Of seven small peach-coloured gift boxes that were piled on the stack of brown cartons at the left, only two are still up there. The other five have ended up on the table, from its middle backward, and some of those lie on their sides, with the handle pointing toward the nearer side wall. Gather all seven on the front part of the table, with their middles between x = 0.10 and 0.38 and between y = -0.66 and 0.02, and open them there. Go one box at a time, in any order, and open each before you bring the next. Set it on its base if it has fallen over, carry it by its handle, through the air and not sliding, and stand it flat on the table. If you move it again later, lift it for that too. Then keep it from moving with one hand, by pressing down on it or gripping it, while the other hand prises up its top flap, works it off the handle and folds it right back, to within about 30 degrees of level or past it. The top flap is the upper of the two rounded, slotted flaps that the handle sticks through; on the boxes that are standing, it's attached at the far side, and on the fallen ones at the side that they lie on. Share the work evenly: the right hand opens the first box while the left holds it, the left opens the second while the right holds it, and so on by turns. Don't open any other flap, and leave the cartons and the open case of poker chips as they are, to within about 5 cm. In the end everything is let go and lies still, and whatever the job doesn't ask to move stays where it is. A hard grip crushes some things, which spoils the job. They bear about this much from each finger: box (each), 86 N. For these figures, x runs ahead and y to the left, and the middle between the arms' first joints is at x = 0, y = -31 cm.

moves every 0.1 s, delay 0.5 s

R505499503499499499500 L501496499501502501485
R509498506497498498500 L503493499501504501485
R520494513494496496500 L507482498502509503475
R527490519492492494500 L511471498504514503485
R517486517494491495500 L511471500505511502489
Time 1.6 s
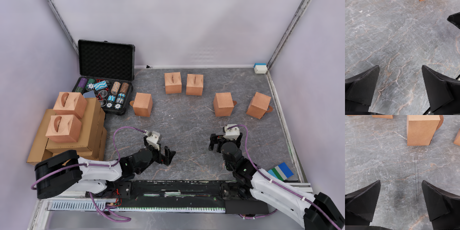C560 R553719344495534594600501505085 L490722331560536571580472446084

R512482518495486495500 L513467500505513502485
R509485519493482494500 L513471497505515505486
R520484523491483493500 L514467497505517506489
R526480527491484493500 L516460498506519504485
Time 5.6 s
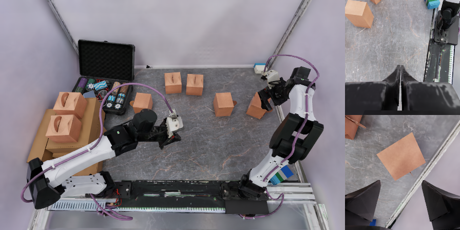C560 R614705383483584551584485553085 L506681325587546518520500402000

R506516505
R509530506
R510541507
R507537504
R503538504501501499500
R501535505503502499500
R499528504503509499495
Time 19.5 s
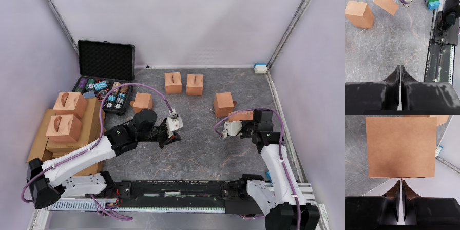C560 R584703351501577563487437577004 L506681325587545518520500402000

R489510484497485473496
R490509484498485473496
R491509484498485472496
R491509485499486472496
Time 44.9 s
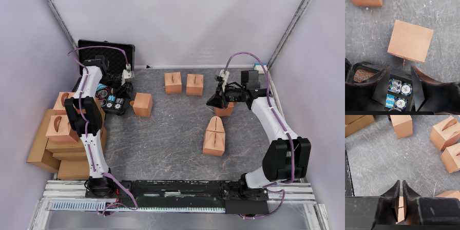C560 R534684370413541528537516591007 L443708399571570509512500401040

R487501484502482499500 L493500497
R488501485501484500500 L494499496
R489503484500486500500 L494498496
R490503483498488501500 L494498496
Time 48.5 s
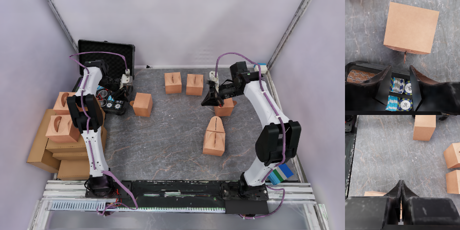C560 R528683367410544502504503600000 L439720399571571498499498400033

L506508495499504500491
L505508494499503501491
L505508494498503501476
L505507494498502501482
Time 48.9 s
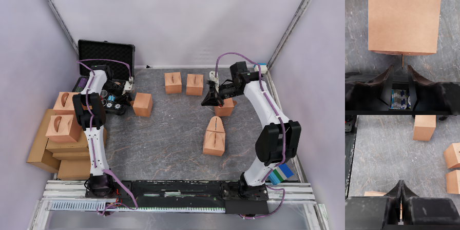C560 R528683367410544502504503600000 L441727398570571491488499401026

L505505495499502500489
L505505495
L505500495
L505495495
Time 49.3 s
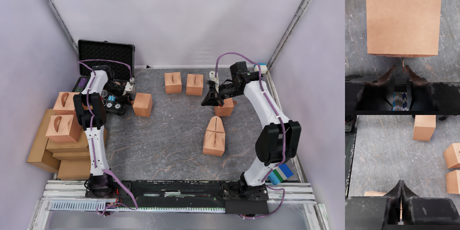C560 R528683367410544502504503600000 L441728398570571491487500401011

L505486495
L505477495
L505474495
L505473495
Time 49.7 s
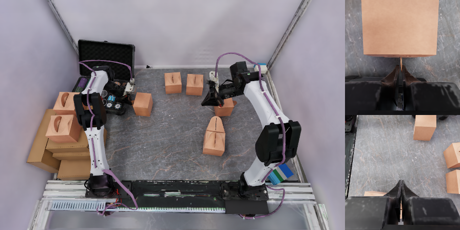C560 R528683367411545502504503600000 L441728398570571491487500401004

L506480492497502500496
L506485491497502500496
L506490491497502499496
L506493491497502499496
L506493492497502499496
L506493493
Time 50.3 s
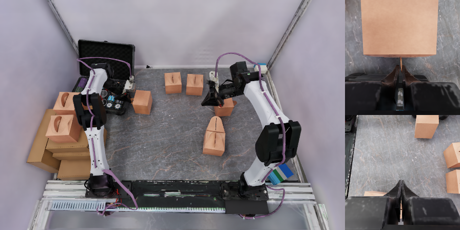C560 R528683367411545502504503600000 L441723399569572492487501401004

L506494494
L505496496
L503498498
L501499500
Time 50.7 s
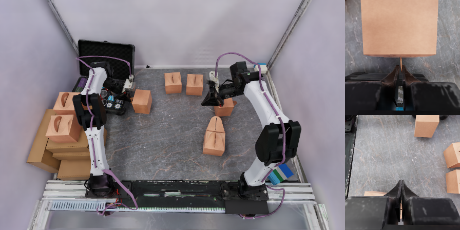C560 R528683367411545502504503600000 L441722398569572491486500401004

hold
hold
hold
hold
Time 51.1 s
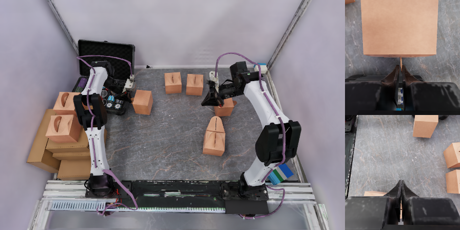C560 R528683367411545502504503600000 L443721397569571488484498401004

L501499501502500501496
R500499500 L502497500503501503496
L504491498506504507496
L506486496509506510496
L508476495513509516496
L508465496518510519496
L507458498521511521496
L505459497521511522496
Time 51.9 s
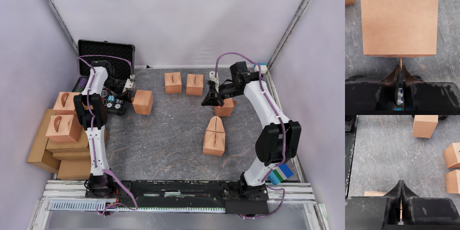C560 R528683367411545502504503600000 L443721397569571488484498401004

L502464498521510523496
L500469498520510523496
L501472497520509524496
L502471499521510523496
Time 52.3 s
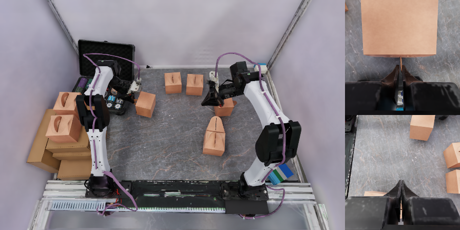C560 R528683367411545502504503600000 L448716394557581487472505404004

L504474498522510523496
L506477498522510523496
L509483497523510523496
L511486498524510523496
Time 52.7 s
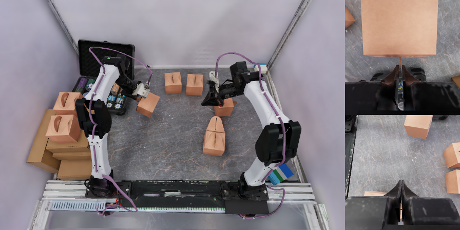C560 R528683367411545502504503600000 L452707391540591494458513410004

L513488499525509522496
L514486501526509522496
L514484503527508521496
L514483503527507520496
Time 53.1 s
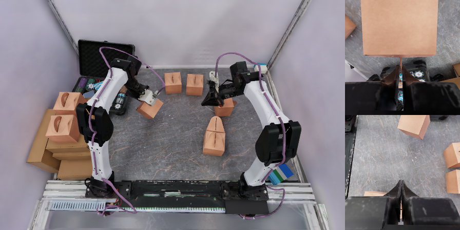C560 R528683367411545502504503600000 L458703386521598502443514419004

L513484503527507520496
L513485503528506520496
L512487503528506519496
L512489503529507519496
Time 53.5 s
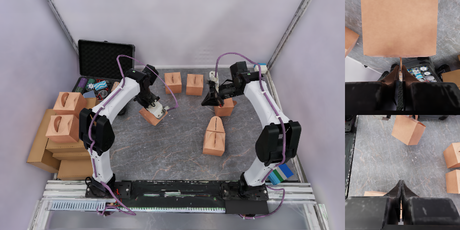C560 R528683367411545502504503600000 L465704381505599512430512430004

L511490504529507518496
L511490505530507517496
L511492506529506515496
L509493508527505513496
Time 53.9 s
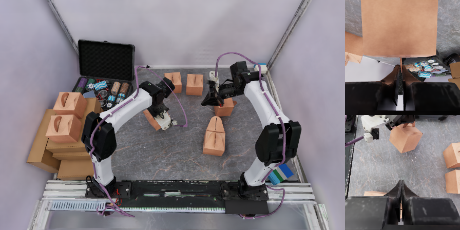C560 R528683367411545502504503600000 L473706376488595529417506445004

L504491510523503510496
L501494512519501507496
L498498512516500506496
L497502511514499506496
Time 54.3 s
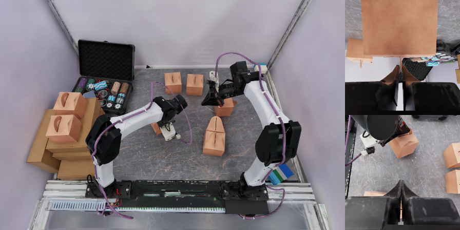C560 R528683367411545502504503600000 L479710371477586546410499457004

L496502509512499505496
L496501509511499504496
L496500508511499503496
L496501508510499503496
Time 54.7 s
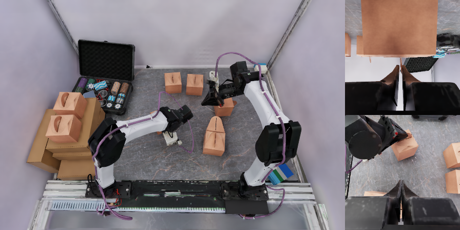C560 R528683367411545502504503600000 L482710371476579556408499462004

L496501507509498503496
L496502506508498503496
L495501505507498503496
L495501504507498503496
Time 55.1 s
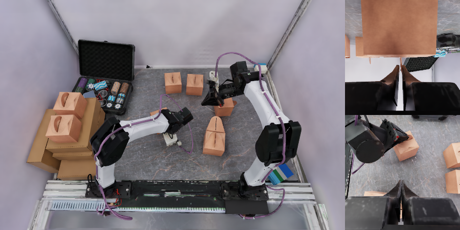C560 R528683367411545502504503600000 L482713372474577558408498462004

L494501504506498503532
L494501504506498503532
L494501504506498503529
L495499504506499502500
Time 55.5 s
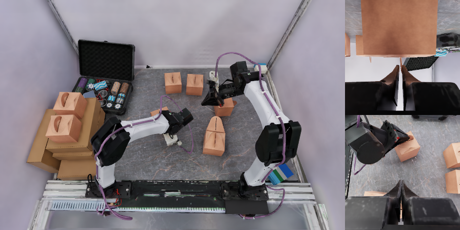C560 R528683367411545502504503600000 L482714373474575560408499462004

L496496504506499501500
L498494503505499501500
L500494503503499500500
L500495501
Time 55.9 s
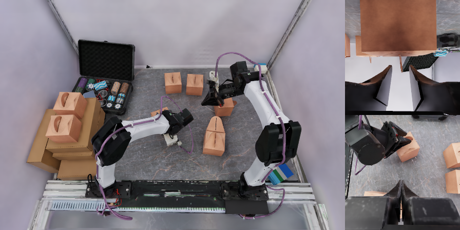C560 R528683367411545502504503600000 L482715373473575561408498462034

L501497500
L501497500
L501498500
L501498500
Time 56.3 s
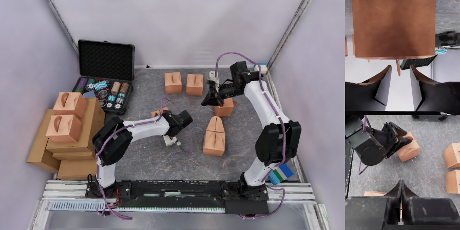C560 R528683367411545502504503600000 L481715373471572563408498461035

L502498500
L501498500
L501498500
L501498500
L501498500
L501498500
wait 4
L501491499
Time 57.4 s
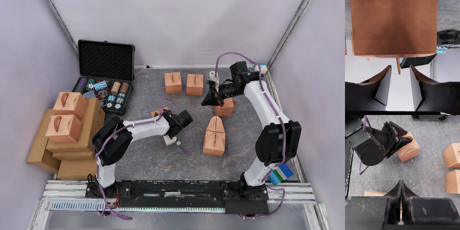C560 R528683367411545502504503600000 L481714374471571564408498460035

L501483499
L501475499
L500471499
L498478498503492492500
L497487497506483484500
L497497497512468471500
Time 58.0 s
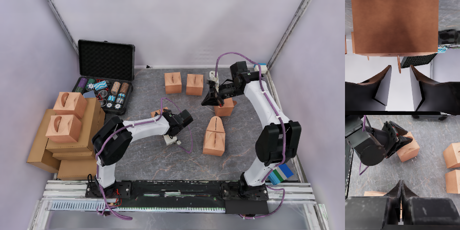C560 R528683367411545502504503600000 L481713374471571564408498460035

L497502497516457461500
L498506497519449453500
L498512497520444450500
L496514496520442448500
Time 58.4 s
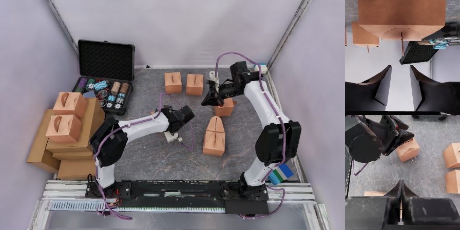C560 R528683367411545502504503600000 L482705375472571565410505456035

L497514496520440447500
L496514497520440446500
L495514498520439446500
L495516499520439446500
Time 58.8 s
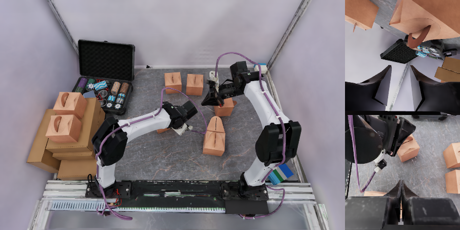C560 R528683367411545502504503600000 L482702375474570566438540432035

L498515499520439445500
L500514499521439445500
L501510500522439444500
L502505501524438443500
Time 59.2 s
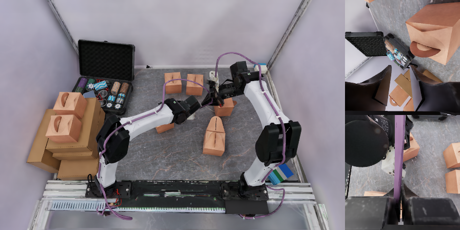C560 R528683367411545502504503600000 L482702374474570566516571431035

L501501501525438443500
L499501501525438443500
L500503502525438443500
R495503501 L501504503522446449500
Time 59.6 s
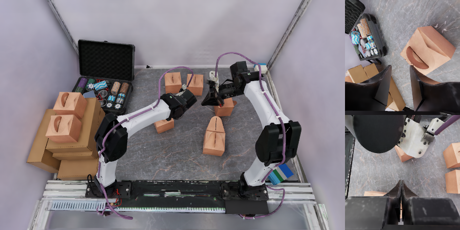C560 R528683367411545502504503600000 L481705373472571564577557471035

R491507501 L502504505520453455500
R480516501 L502503507514469466512
R470525501 L500502508511483475512
R464532500 L498501509508494480520
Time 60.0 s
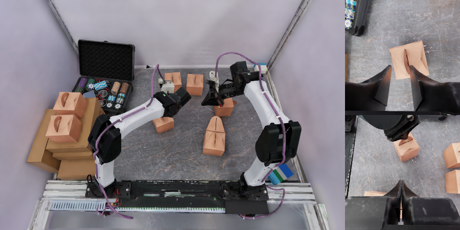C560 R528683367411545502504503600000 L481705372471571564596518524035

R462531504 L496500508508501482512
R465528508504503500500 L498498509508504483509
R464527511505503500500 L499498510508507483512
R464528512505504500500 L502498511509509483512
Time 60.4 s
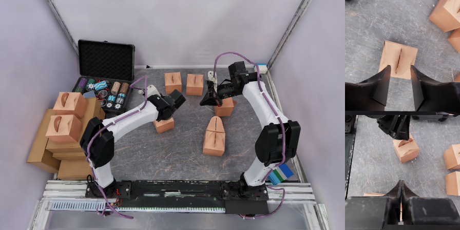C560 R525684367410544501503503600000 L481705372472572564577477559043

R465528512504503500500 L502499511508510484509
R467532511502503500500 L502499510509511485515
R472533511501504500500 L504498511509511486514
R477531509501504499500 L504499509509510487511
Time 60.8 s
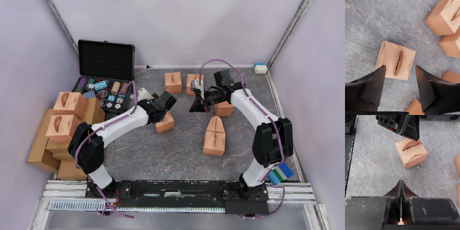C560 R513695365411545499501506600000 L479705372483571568570460559061

R480526508501503499500 L505498509508509488500
R486518507502503500500 L506498508506507491500
R489518506 L506498508506506493500
R491517504 L505500507505505494500
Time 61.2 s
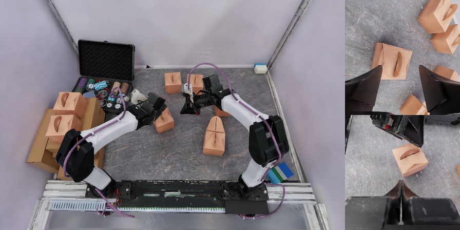C560 R503701366410544500501503600000 L477705373498569572567448553083

R491518503 L502503505505505495500
R491520502 L500503504505504496500
R491521502 L500502505505504496500
R494519502 L501500505505503497500
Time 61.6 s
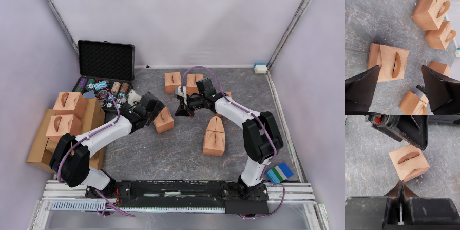C560 R498705367410544501502503600000 L477705374506567574565441548084

R494518501 L500499505504503497500
R494518500 L500499505504502498500
R495517500 L499500504503502499500
R496516500 L499500504503502499500
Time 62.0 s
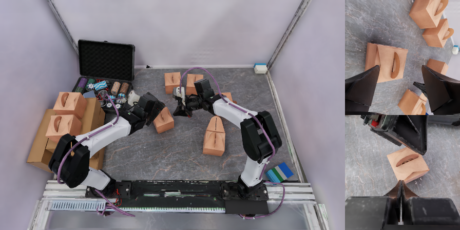C560 R496707368410544502503502600000 L478707374511565575564437545084

R498515500 L499500503503502499500
R499514500 L500498503503501499500
R499514500 L501497502
R499514500 L502497502
